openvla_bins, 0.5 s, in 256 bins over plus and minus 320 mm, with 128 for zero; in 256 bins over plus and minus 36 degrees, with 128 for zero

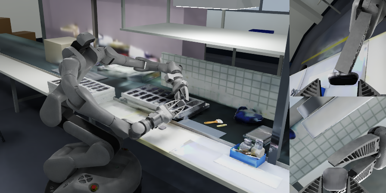R 203 46 1741, 74 -40 54, -61 -74 29, 34. L 223 33 1765, 8 67 -74, -56 65 52, 54. Camera 810, 0 -94 -34

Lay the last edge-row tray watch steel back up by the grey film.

121 133 123 88 111 137 61 131 122 130 128 128 128 117
